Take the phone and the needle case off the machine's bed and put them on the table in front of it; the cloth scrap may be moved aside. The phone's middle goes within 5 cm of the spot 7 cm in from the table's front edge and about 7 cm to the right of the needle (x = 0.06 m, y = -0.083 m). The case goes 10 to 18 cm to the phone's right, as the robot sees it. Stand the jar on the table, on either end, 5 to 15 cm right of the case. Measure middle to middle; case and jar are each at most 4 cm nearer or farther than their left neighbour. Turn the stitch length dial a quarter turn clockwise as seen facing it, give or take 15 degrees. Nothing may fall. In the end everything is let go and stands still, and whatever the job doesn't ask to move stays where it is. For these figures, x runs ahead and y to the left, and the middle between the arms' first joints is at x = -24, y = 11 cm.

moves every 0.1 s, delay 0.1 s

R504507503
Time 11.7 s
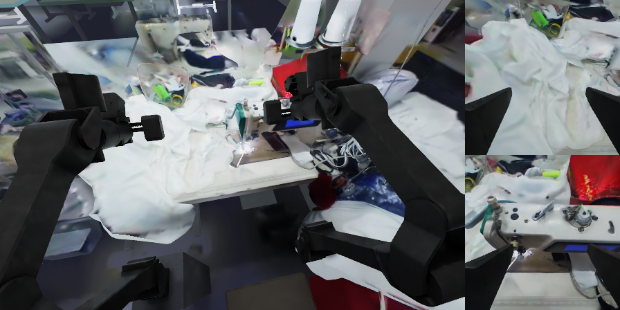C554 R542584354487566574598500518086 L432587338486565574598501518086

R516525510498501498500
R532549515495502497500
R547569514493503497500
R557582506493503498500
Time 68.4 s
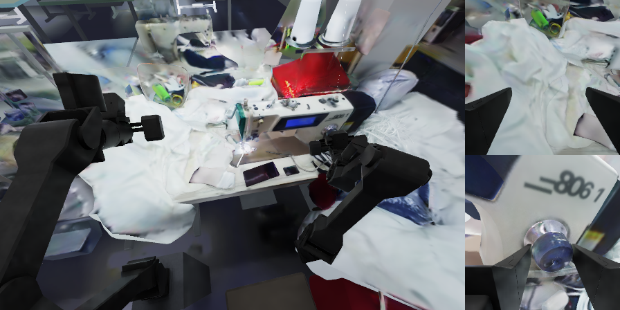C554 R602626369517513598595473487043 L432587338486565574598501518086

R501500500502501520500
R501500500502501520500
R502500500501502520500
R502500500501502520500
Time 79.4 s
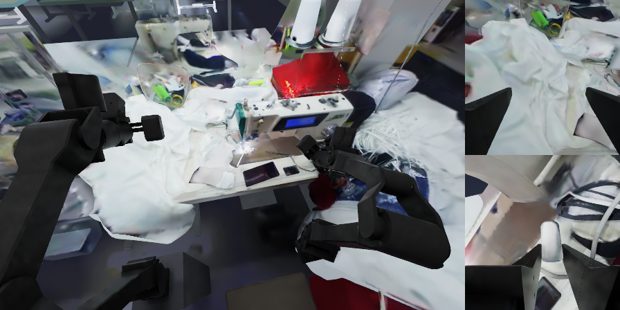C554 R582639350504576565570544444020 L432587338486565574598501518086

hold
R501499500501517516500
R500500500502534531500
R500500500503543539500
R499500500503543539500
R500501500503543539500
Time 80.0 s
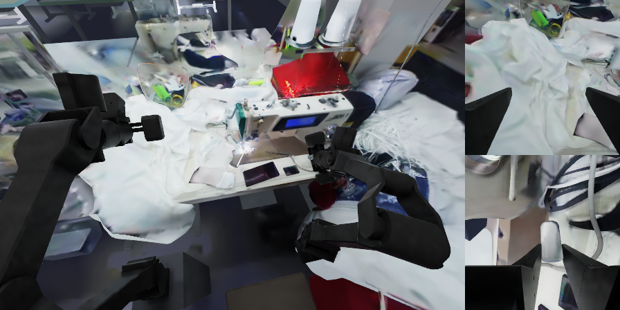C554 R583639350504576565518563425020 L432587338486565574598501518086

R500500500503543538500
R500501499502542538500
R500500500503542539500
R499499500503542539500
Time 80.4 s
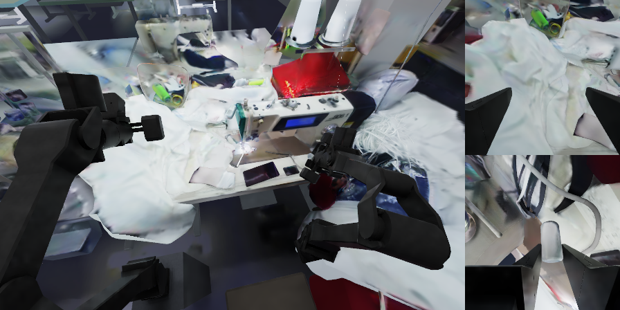C554 R583639349504576565434551445020 L432587338486565574598501518086

R499500500503543539500
R500500500503543539500
R499501500503542538500
R500502500502525523500
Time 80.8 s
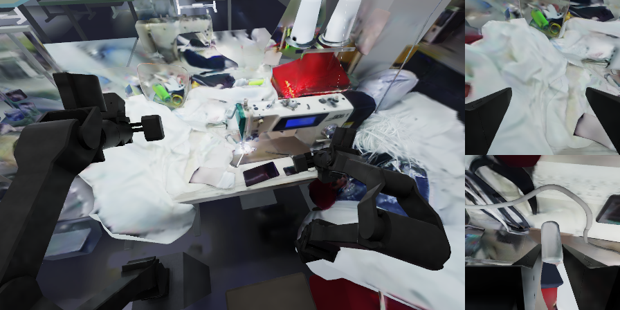C554 R583640349504575566400505499020 L432587338486565574598501518086

R500505499500508508500
R501506499
R500506500
R500505501
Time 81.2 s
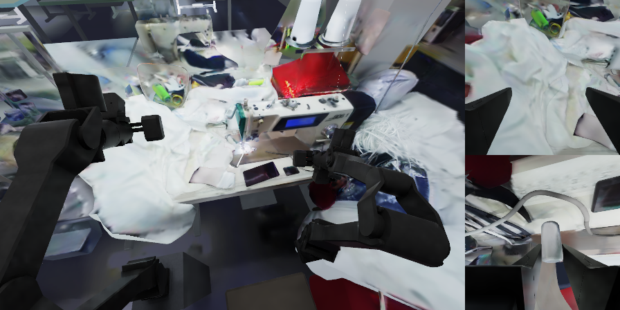C554 R583641349504575566400499506020 L432587338486565574598501518086

R499505500
R500505499
R500505500
R500505500
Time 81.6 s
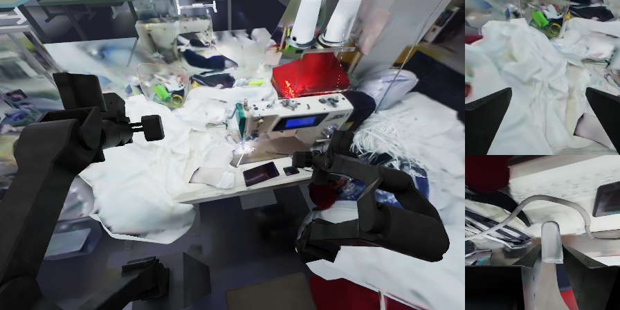C554 R583643349504575566400499506020 L432587338486565574598501518086

R500505500
R500505499
R499505500
R499505500
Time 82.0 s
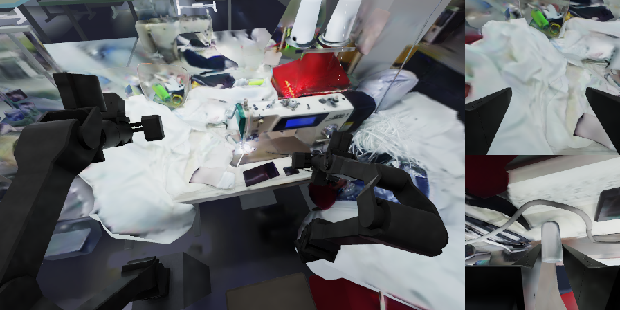C554 R583645349504575566400499507020 L432587338486565574598501518086

R499503500
R500502499
R499502499
R499502499
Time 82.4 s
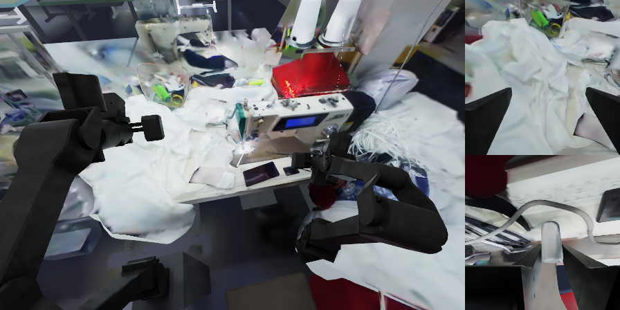C554 R583645349504575566400499506020 L432587338486565574598501518086

R499502498
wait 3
R500501499500500500526
R500500500500500500526
R500500500500500500515
R501497502
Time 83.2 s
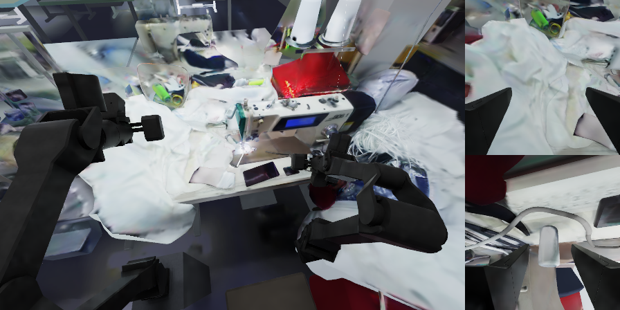C554 R583646348503576565400499506048 L432587338486565574598501518086

R501498501
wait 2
R500493496
R499485492
R499471489500500500540
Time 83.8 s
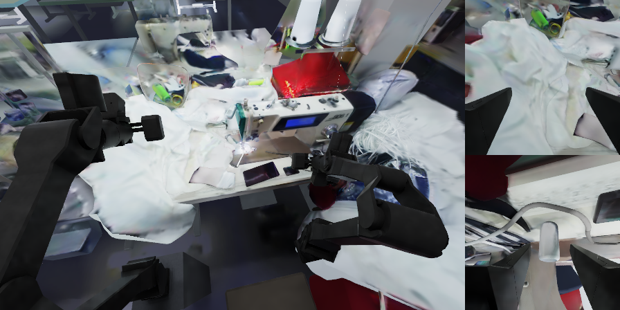C554 R583643347503575566400499507046 L432587338486565574598501518086

R499460486500500500540
R499455485500500500526
R499455484
R500473491
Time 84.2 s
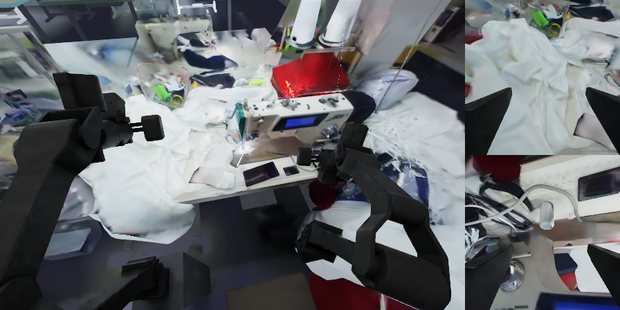C554 R582626342503575566400499507087 L432587338486565574598501518086

R500491497
hold
hold
hold
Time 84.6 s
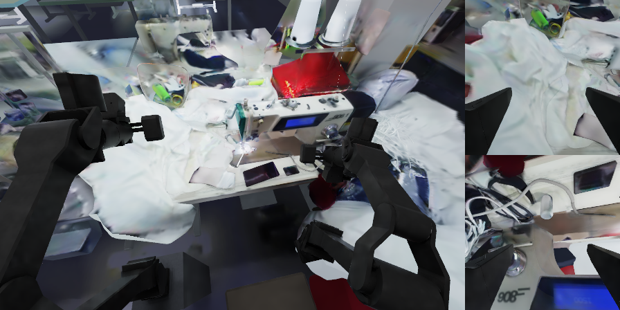C554 R582624341503575566400499507087 L432587338486565574598501518086

hold
hold
hold
hold
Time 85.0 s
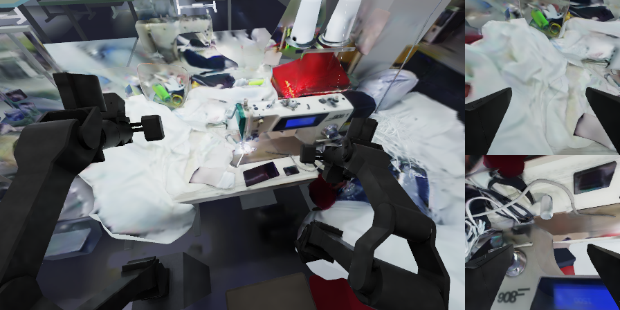C554 R582624341503575566400499507087 L432587338486565574598501518086

hold
hold
hold
hold
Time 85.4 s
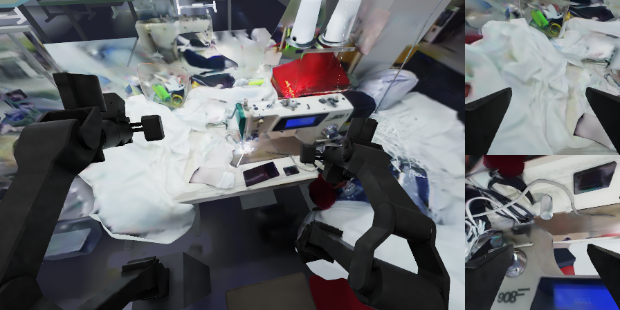C554 R582624341503575566400499507087 L432587338486565574598501518086

hold
hold
hold
hold
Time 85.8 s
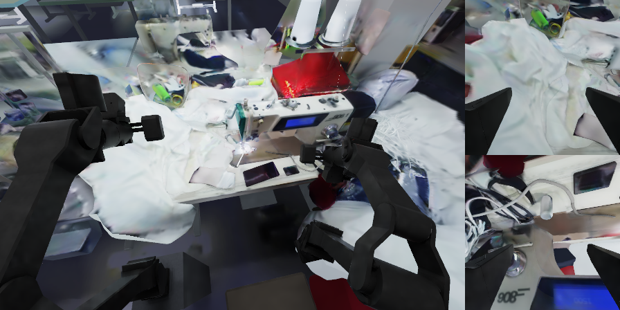C554 R582624341503575566400499507087 L432587338486565574598501518086

done
